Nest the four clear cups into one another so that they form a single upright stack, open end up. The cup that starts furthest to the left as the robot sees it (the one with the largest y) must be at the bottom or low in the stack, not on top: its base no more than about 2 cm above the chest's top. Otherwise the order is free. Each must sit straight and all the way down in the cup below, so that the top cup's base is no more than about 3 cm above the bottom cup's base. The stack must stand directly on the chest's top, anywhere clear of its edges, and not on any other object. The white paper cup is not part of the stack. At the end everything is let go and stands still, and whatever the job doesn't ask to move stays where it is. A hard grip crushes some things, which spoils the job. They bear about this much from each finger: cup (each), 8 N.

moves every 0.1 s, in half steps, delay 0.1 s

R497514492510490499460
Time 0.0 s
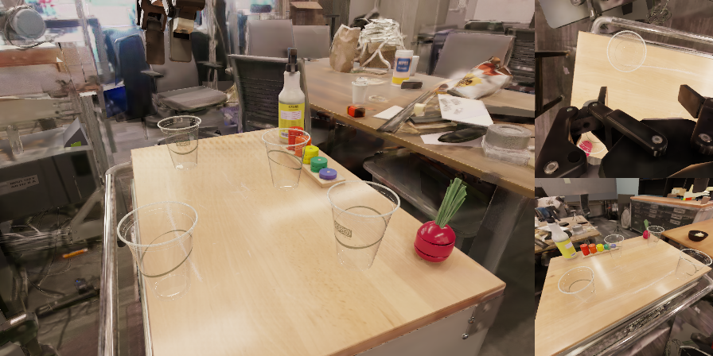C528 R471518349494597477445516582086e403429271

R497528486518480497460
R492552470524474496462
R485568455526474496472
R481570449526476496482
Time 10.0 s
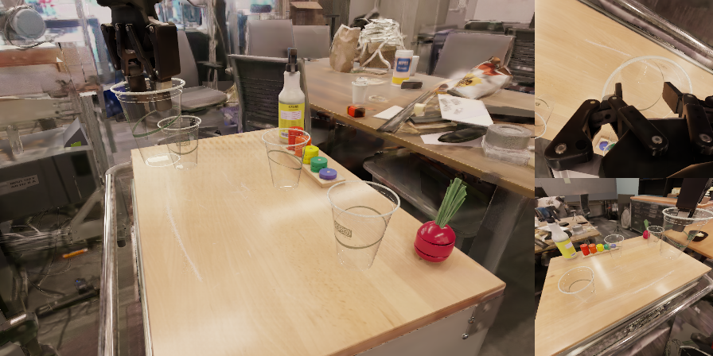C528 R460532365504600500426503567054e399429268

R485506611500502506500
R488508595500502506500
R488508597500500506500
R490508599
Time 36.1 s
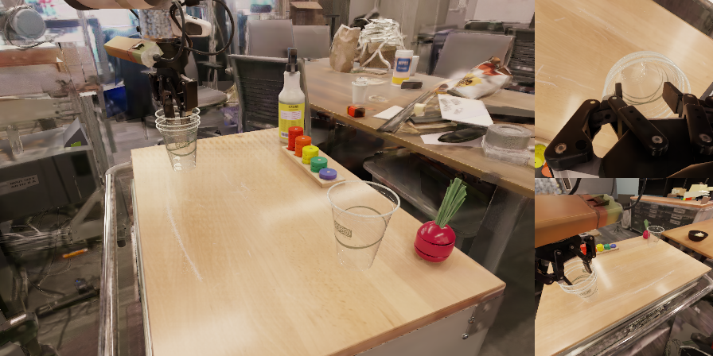C528 R450560428500600500426500567054e426450319

R500510496
R500508496500502500490
R500506498500502500490
R500504498500502500493
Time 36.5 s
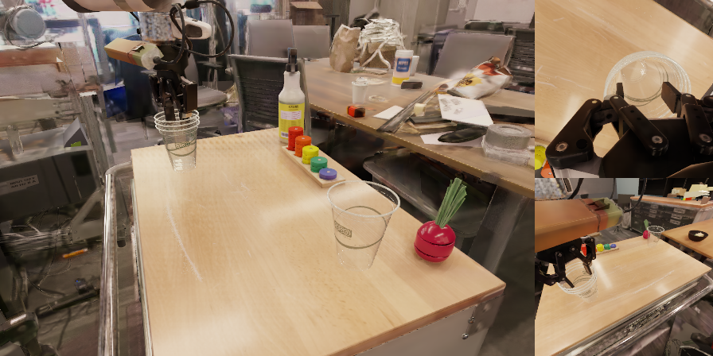C528 R450560428500600500426500567044e426451319

R500504496
R500504496
R500500500
hold
hold
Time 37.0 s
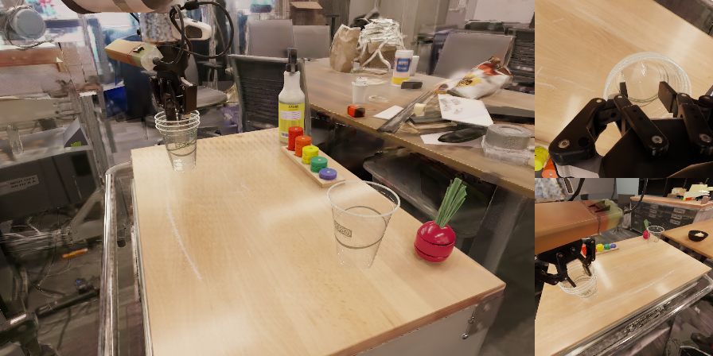C528 R450561428500600500426500568044e426450319

hold
R500476500
R500454500
R515416485
R530386466
R548402443
R559432426
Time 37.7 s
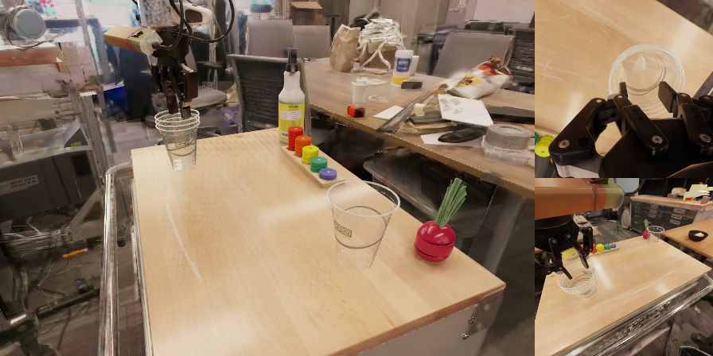C528 R454550427503600501427501569044e426447316

R563466416498496506500
R545490425496496506500
R541498423496494506500
R541498425498494506500
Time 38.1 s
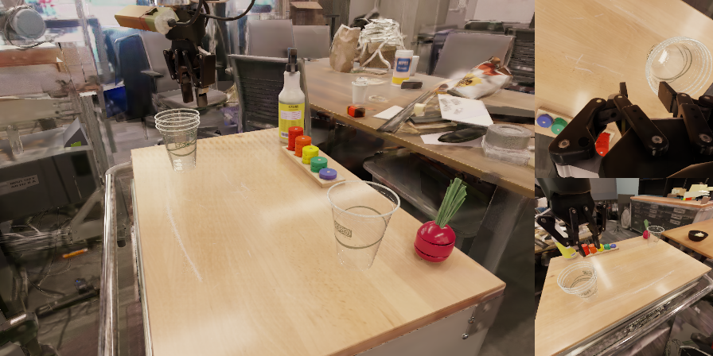C528 R464546419503600500428502569044e426444310

R549494421500494506500
R540492431502496506500
R542490431502496506500
R543490429502494506500
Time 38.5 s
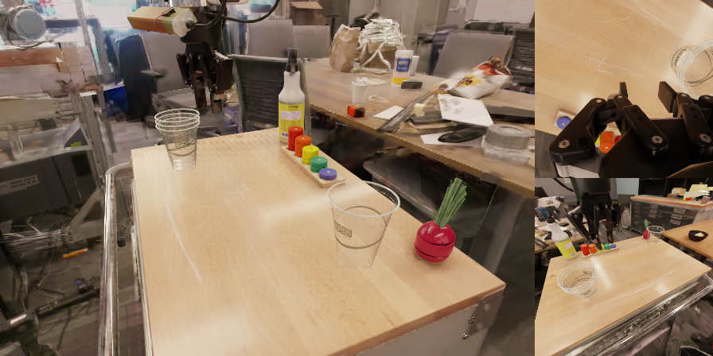C528 R472547410503600498428503569044e427442306

R549492425504494506500
R540492437504494506500
R542492435504496504500
R542492433504496504500
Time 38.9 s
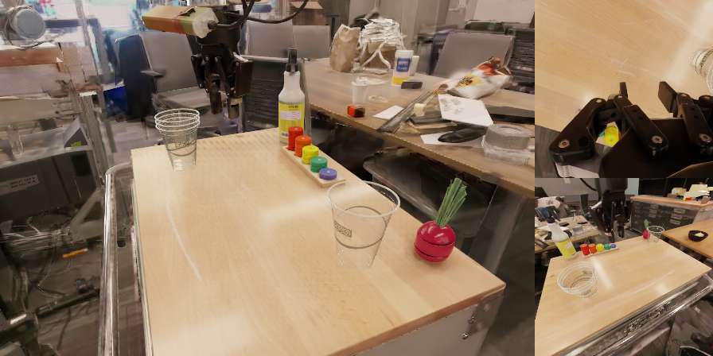C528 R482546400502600498428503569044e427439302

R547492427504496504500
R538492437504494506500
R540492437504494506500
R544492435504494504500
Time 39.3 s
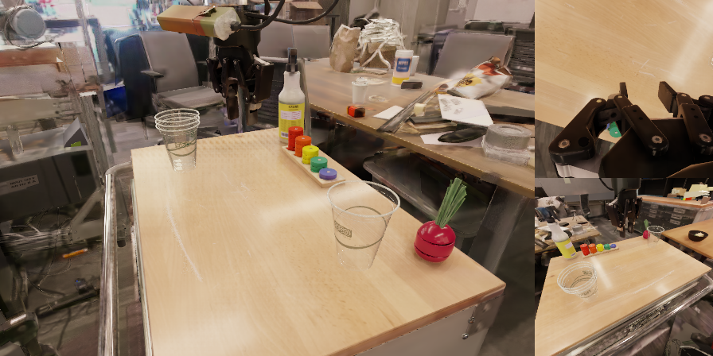C528 R490546391502600498428503569044e428438298

R550492431504494504500
R538494441504496504500
R540492441504496504500
R542494439504496504500
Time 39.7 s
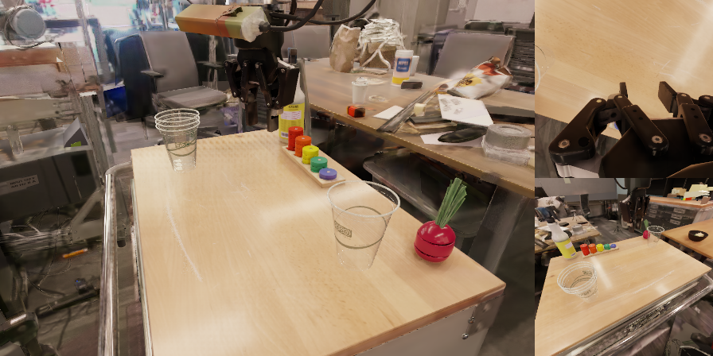C528 R499546382502600498428503569044e428437295

R550492433504494504500
R540494443504494504500
R542494443504494504500
R542494441504496504500
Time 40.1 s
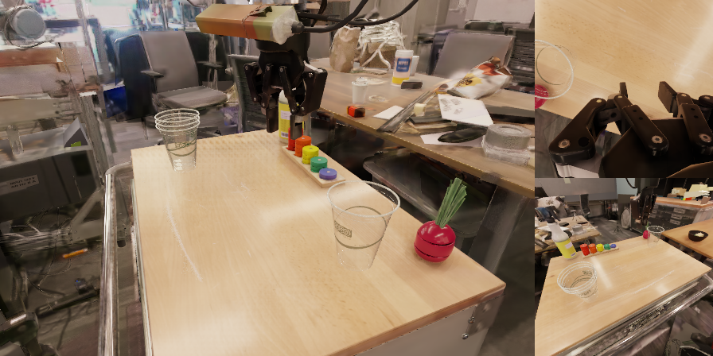C528 R507546373502600498427503569044e430437293

R550494435506496504500
R539492445506496506500
R542494443506494506500
R544494443504494504500
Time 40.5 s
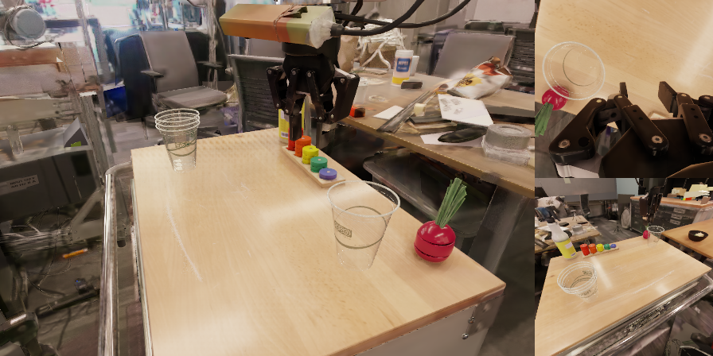C528 R516546364502600498428503569044e431437291

R550496439504494504500
R541496451504494504500
R539504457504496504500
R534510468506496504500
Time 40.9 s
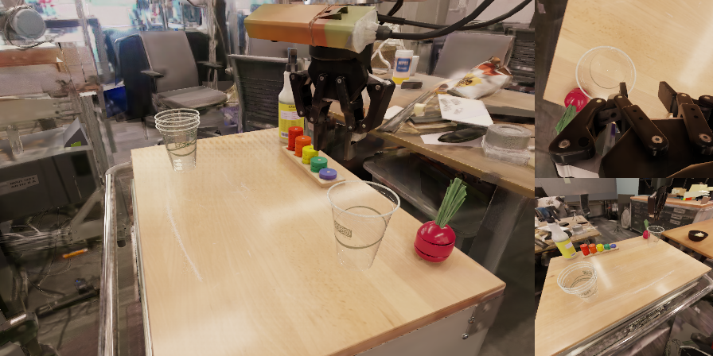C528 R522546356502600498428503569044e433437290

R532516474506494504500
R531518478506494504500
R527518482504494504500
R521514489504496504500
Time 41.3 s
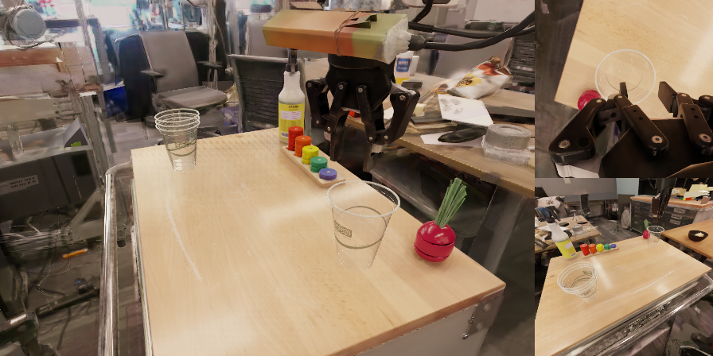C528 R527549350502600498427503569044e434438289

R516514495506496504500
R514514501506496504500
R512516501506494504500
R510520501504494504500
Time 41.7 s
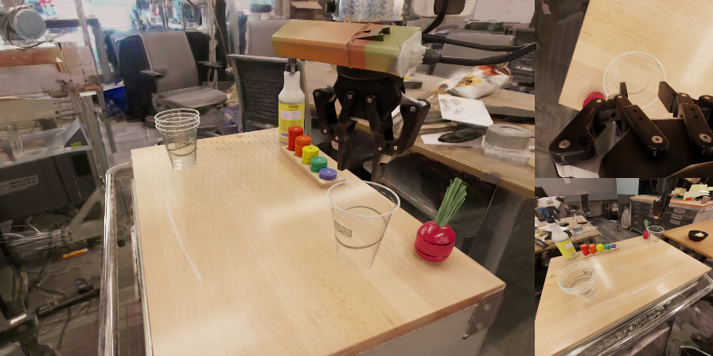C528 R529551348502600498427503569044e436438289

R510520501504496504500
R508516503504496504500
R506510504506496504500
R506504506506496504500
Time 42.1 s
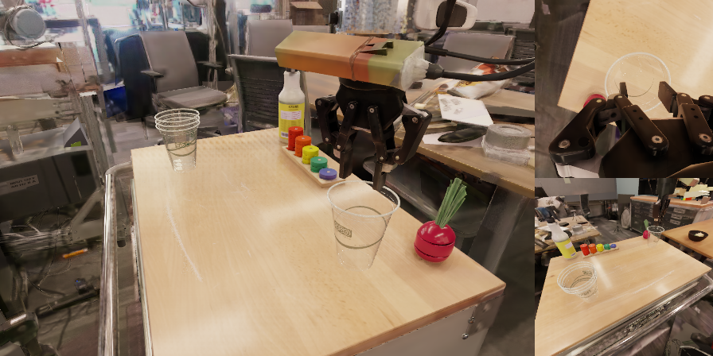C528 R529553348501600498427503569044e437439290

R506500506506496504500
R504498506506496502500
R504498506506496502500
R504500506504496502500
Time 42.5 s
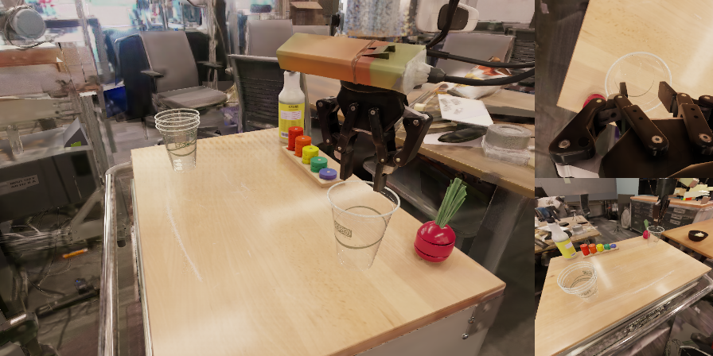C528 R529553348501600499427502568044e437439290

R502500504
R500500504
R500500506
R500500504
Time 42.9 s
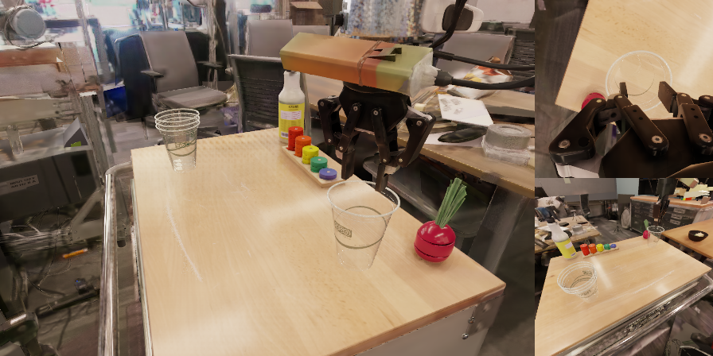C528 R530553348501600500426500567044e438439290

hold
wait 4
R504522500
R506538500
R508544499
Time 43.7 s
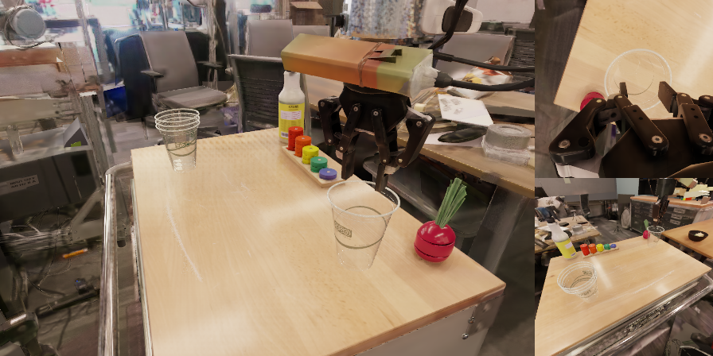C528 R530555348500600500426500567044e439440290

R508548499
R506544500
R504532502
R502526500500500498510
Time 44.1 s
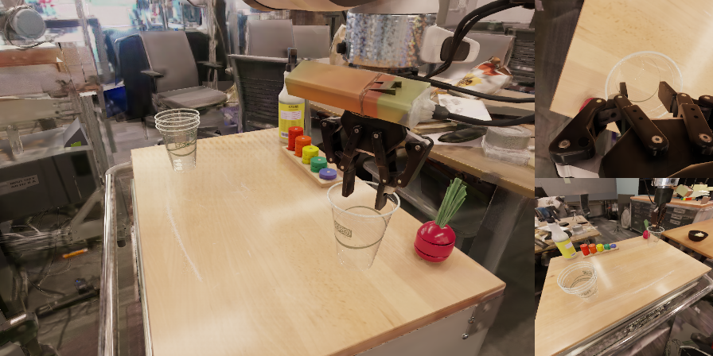C528 R531561348500600500426500567044e441442292

R502522500502500498510
R502514500502500498507
R500514500
R498516500
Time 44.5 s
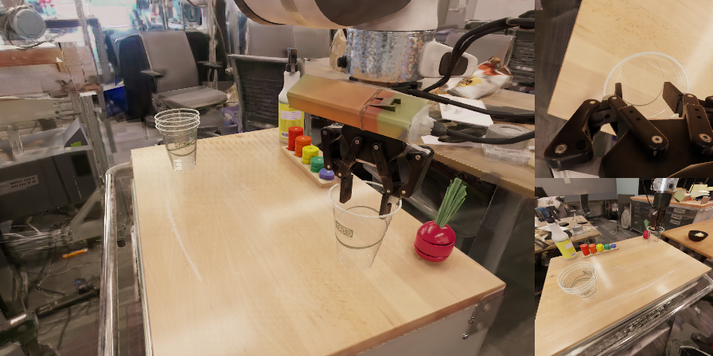C528 R531564348500600500426500568055e443443293

R496518498
R492520497
R492516495
R490512495
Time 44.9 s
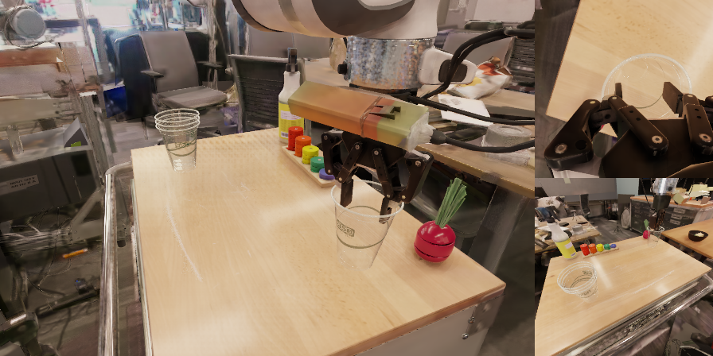C528 R532566349500600500426500568054e444443293

R490510495
R490510495
R490510495
R490510495
R490508495
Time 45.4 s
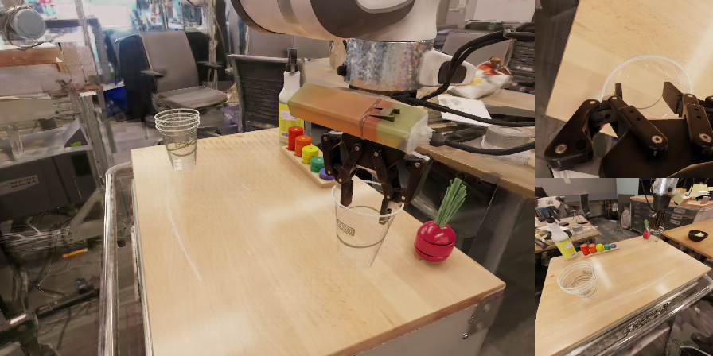C528 R532566349500600500426500568054e444443293

R489508493
R489506493
R489506493
R496482496
R500460500
R500414500
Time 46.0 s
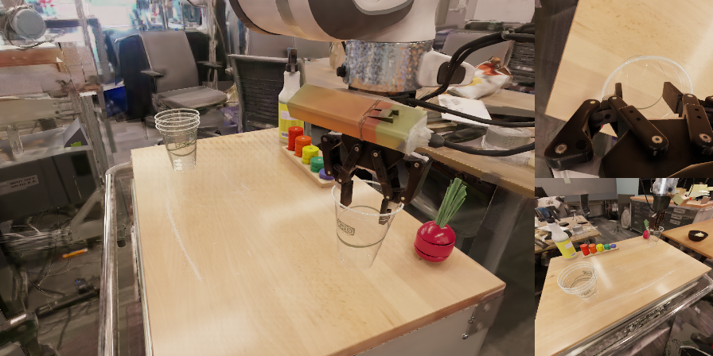C528 R532566349501600501426500568054e443443293

R500370500
R490336505
R481320509
R467344518
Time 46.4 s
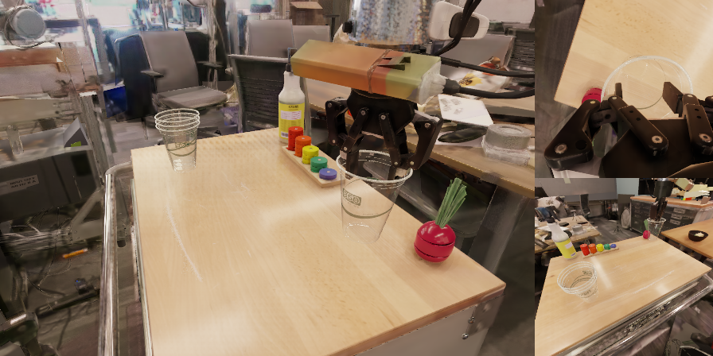C528 R533552350501600501426500567054e439440290

R458372525
R463422520
R475458512496504502500
R486482503496504502500
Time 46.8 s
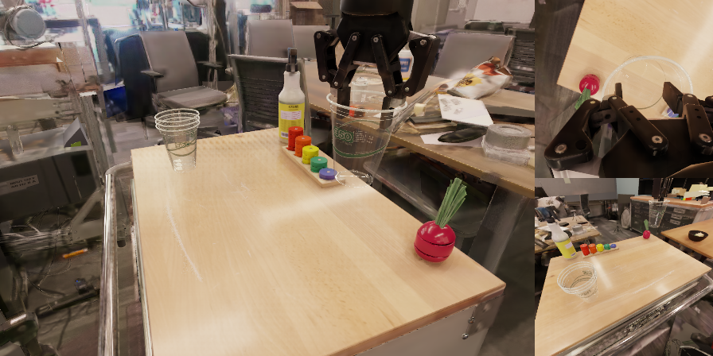C528 R528534354502600502425500566054e432436287

R492490499496504502500
R494490498496506502500
R494490498496506502500
R496490500496504502500
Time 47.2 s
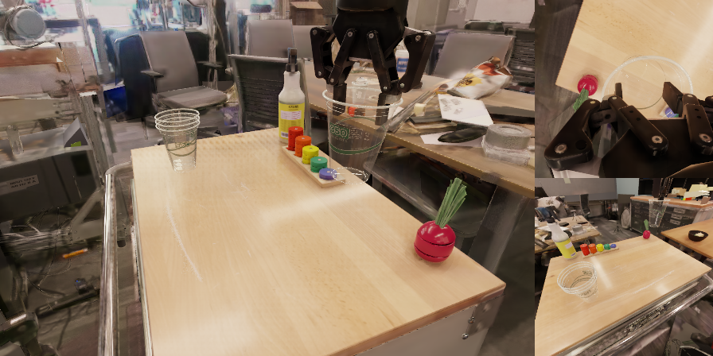C528 R528534353501600502425500566054e432436287

R498490500
R502492500
R504496498
R504500496
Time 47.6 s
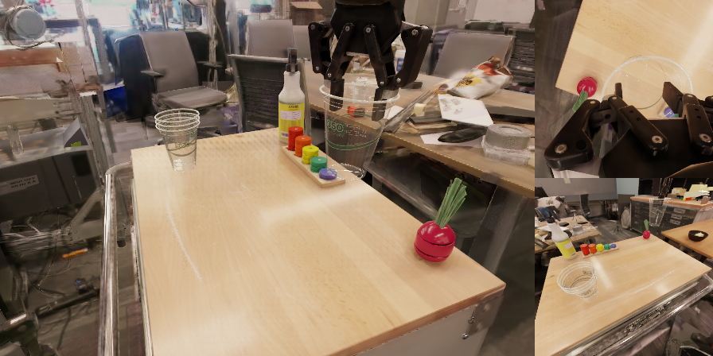C528 R527532354500600501426499567054e432436287

R502502496
hold
hold
hold
R489492511
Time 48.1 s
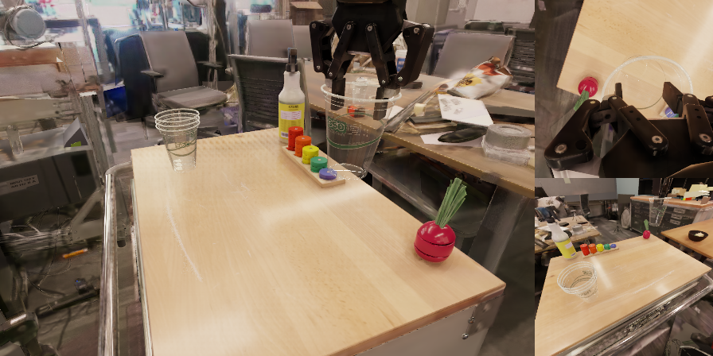C528 R527532353500600500426500567054e432436287

R475480524
R457474543
R442470556
R430470563
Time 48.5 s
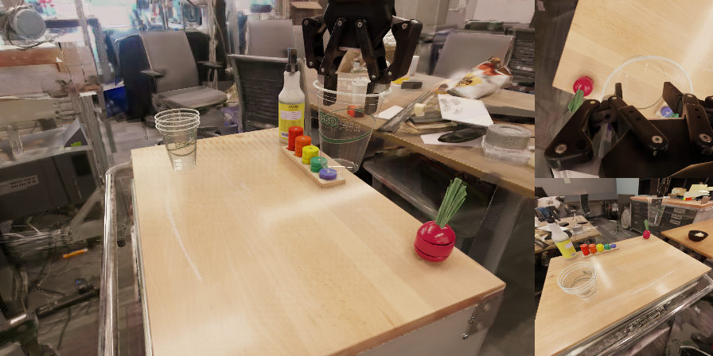C528 R523531359500600500426500567054e431436288

R424476565
R424484563
R424490561
R444494538
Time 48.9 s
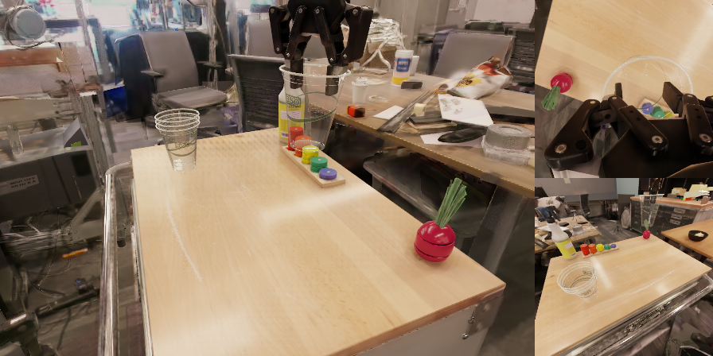C528 R514528369500600500426500567054e428435289

R442496536
R440496538
R429496549
R442496536
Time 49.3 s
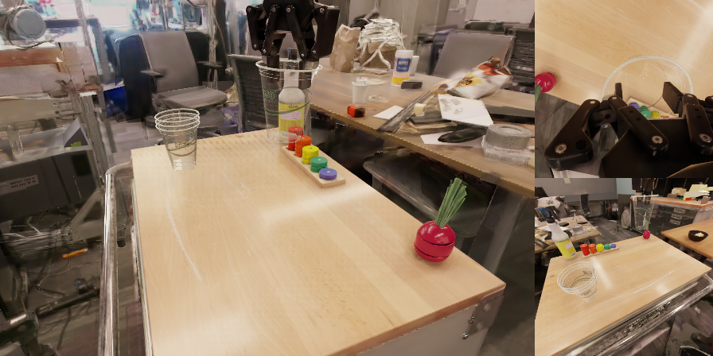C528 R506528377500600500426500567054e427435291

R438498538
R439498542
R431498551
R444498538
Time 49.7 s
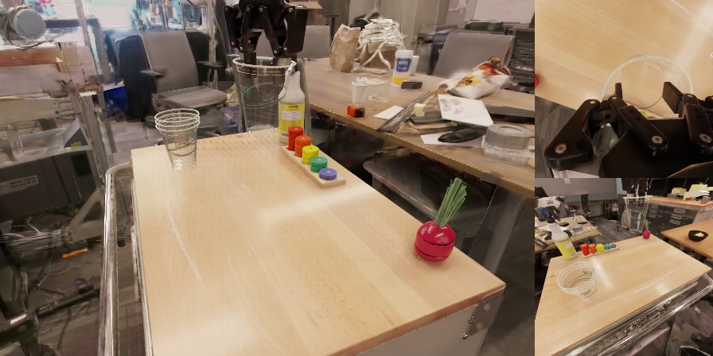C528 R497528384500600500426500567054e425435292

R445498542
R445498546
R438498556
R451498547
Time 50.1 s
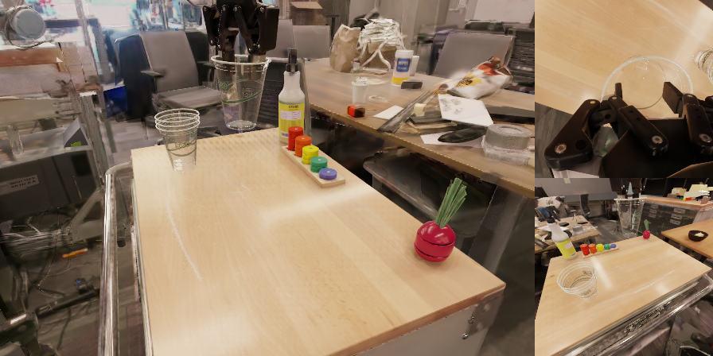C528 R488528391500600500426500567054e423435294

R451500553
R450500557
R442502566
R455502553
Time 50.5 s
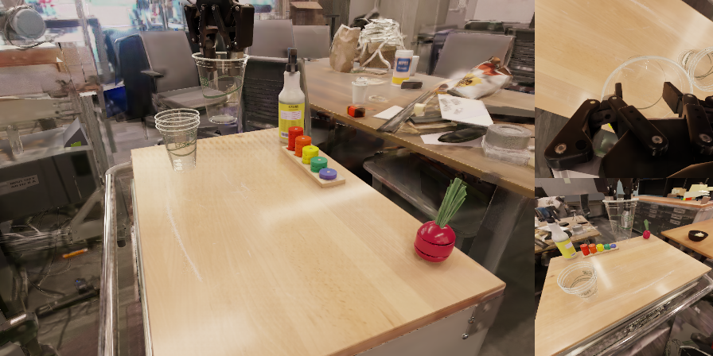C528 R478527400501600500426500567054e422436296

R452502555
R450500557
R440500566
R453498553
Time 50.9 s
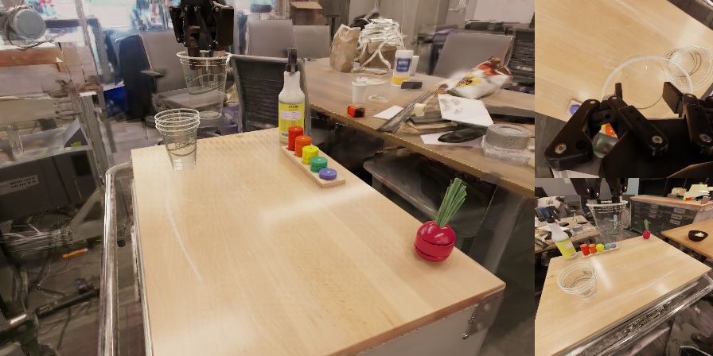C528 R470528408501600500426500567054e422437300

R452500557
R450500559
R444500566
R454500555
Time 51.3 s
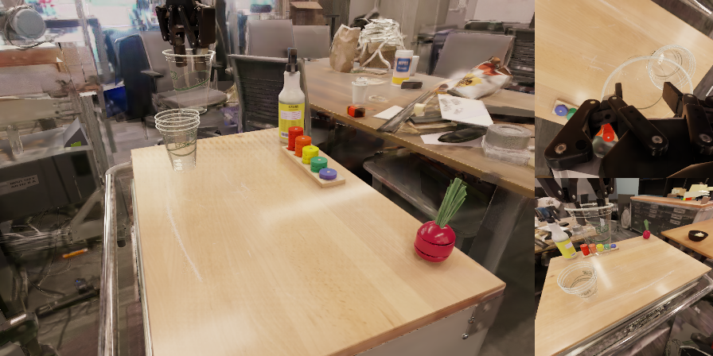C528 R463528414501600500426501567054e422439303

R457502551
R465502544
R467502542
R470500538
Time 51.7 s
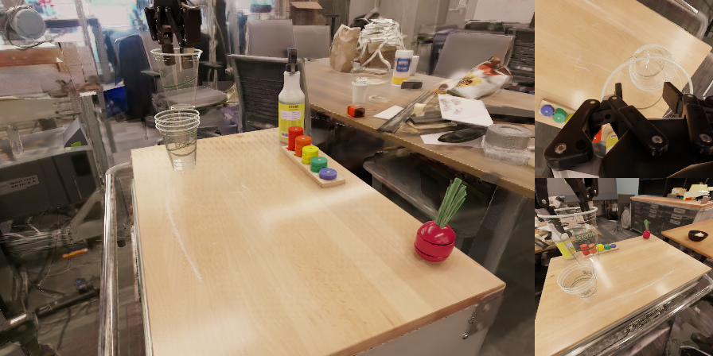C528 R456528421501600500426501567054e422441307

R474500534
R480500527
R487500519
R489502517
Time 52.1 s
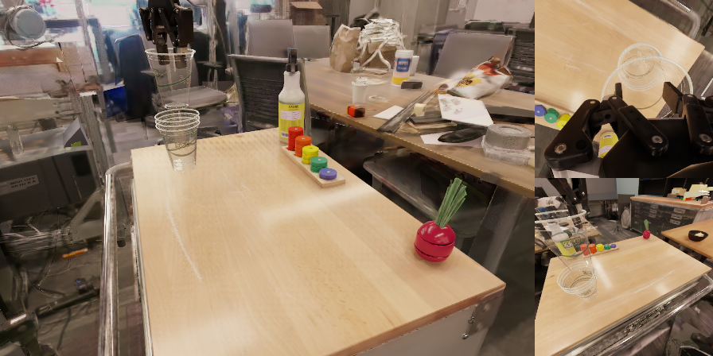C528 R452528425501600500426501567054e423443310

R489506515
R487508517
R485510517
R487508517
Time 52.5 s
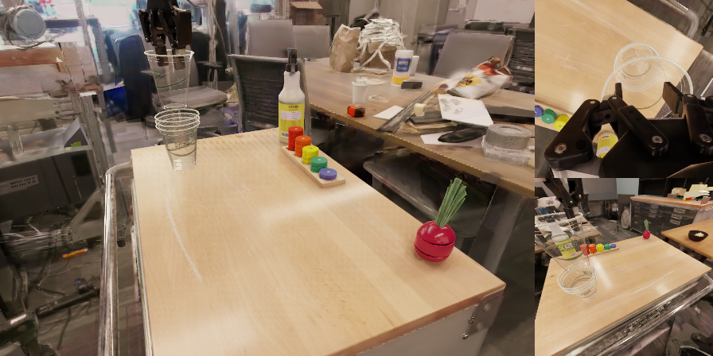C528 R451529426501600500426501567054e423443311

R491504515
R493500512
R497498510
R497498508
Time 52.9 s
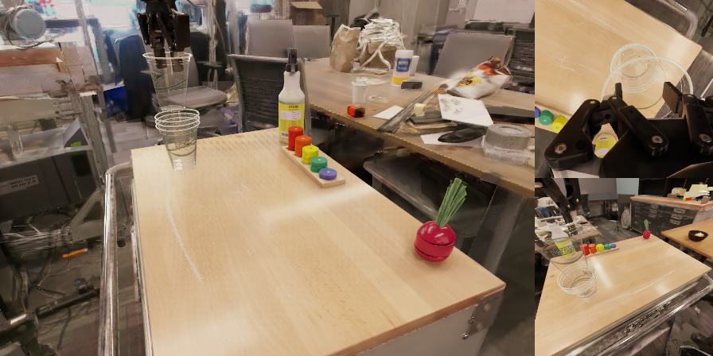C528 R450530427501600499426501567054e423444312

R496498506
R496498506
R496498506
R498500504
hold
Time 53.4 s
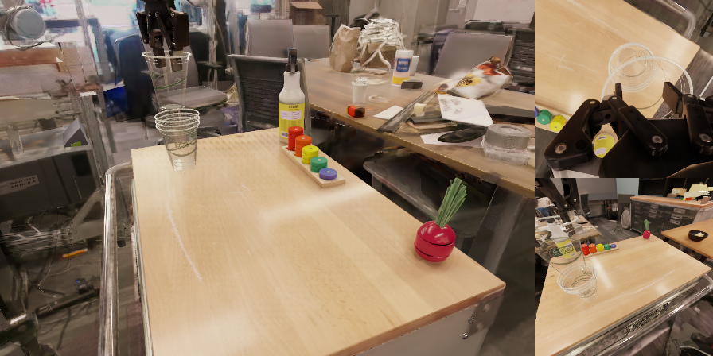C528 R449530428501600500426501567054e423444312

hold
hold
hold
hold
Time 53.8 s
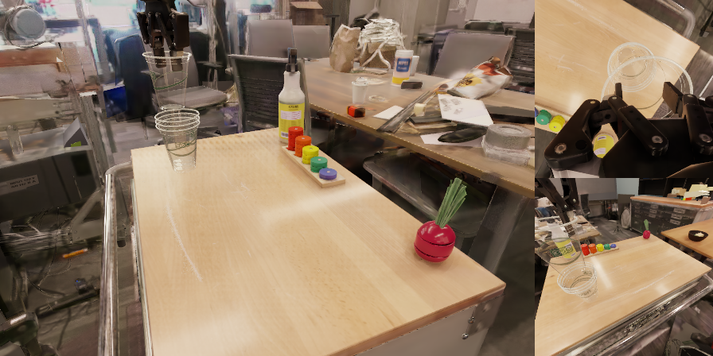C528 R450530428500600500426500567054e423444313

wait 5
R502516500
R504532500
R504560500
R504584502
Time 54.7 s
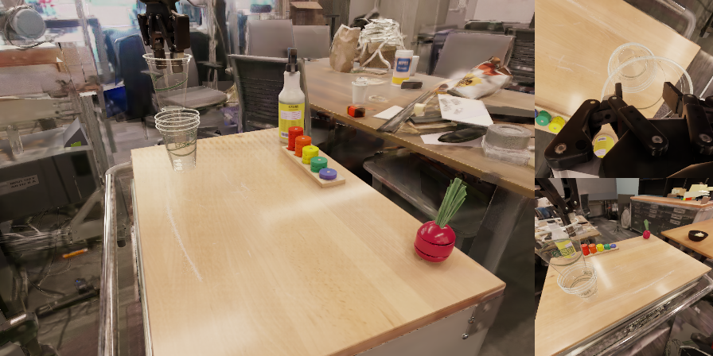C528 R450532428500600499426500567054e424445313

R504580500
R502584498
R502576496
R502568494
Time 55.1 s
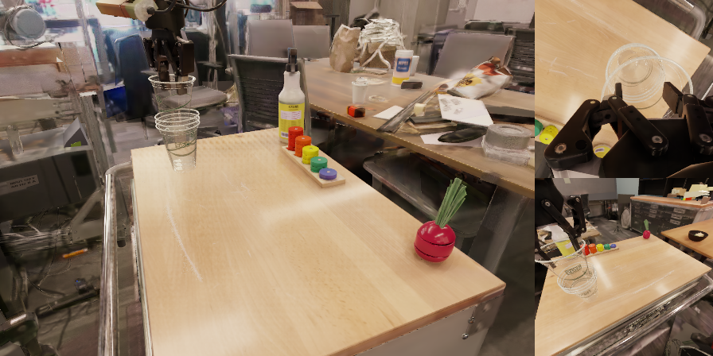C528 R450543429499600499426500567054e425447316

R504548494
R504542494
R506536494
R503534492
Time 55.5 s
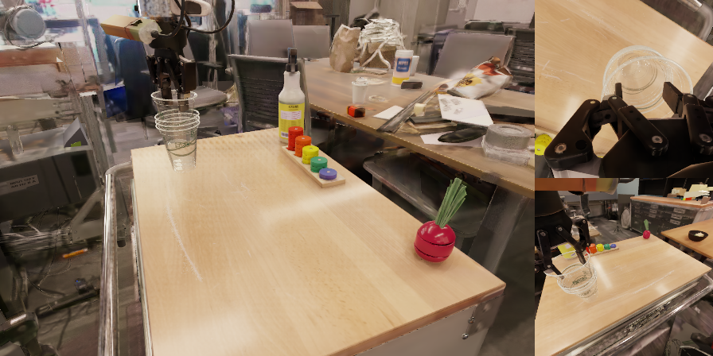C528 R450552429499600499425500567054e427449318

R503532492
R503528492
R504524494
R504524494
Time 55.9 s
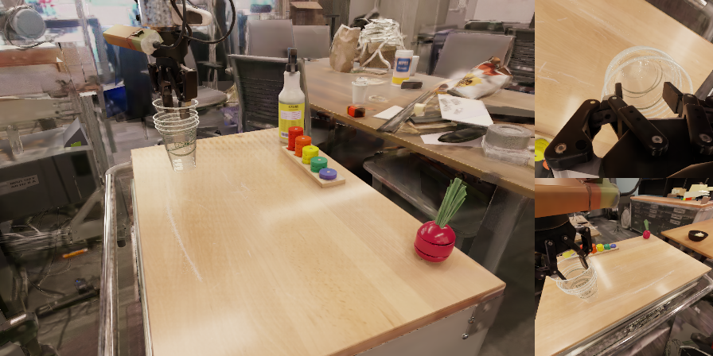C528 R450555429499600499425500567054e427450319

R504522494
R503520492
R503518492
R503516492
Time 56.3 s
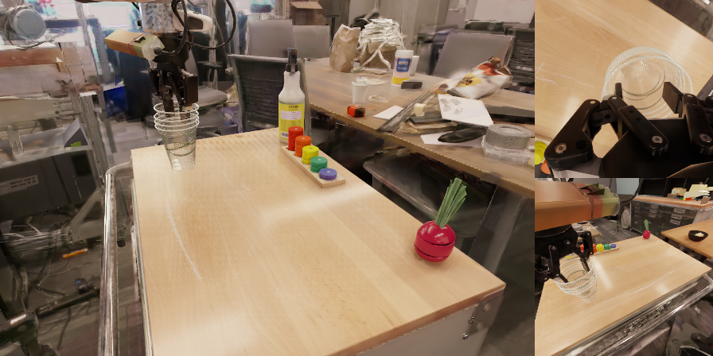C528 R450557429499600499425500567054e428451319

R504514494
R504510494502502496490
R504508494502502496490
R504508494502502498493
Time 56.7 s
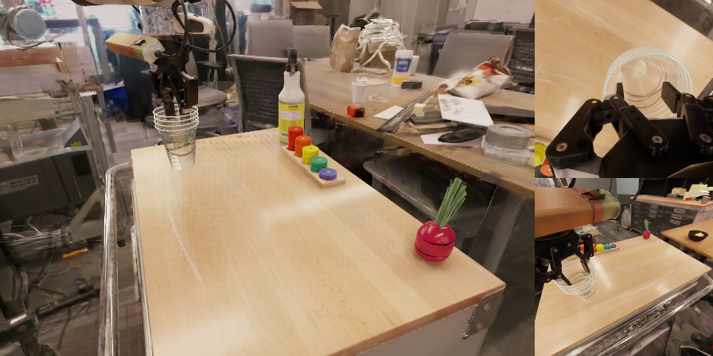C528 R450558429499600499425500567048e428451319

R502508494
R501506492
R500500500
R500500500
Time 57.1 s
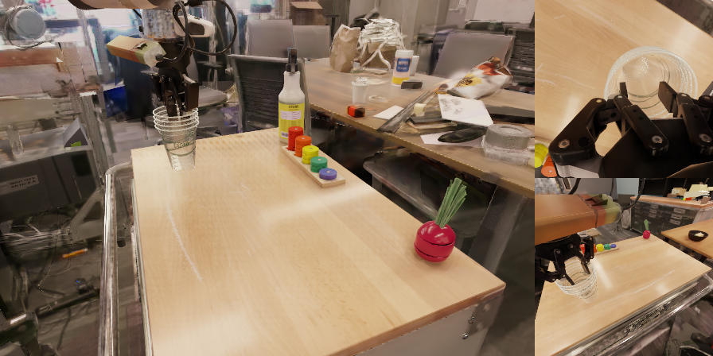C528 R451560429500600500426500567044e428451319

hold
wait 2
R498478500
R498460500
R498416500
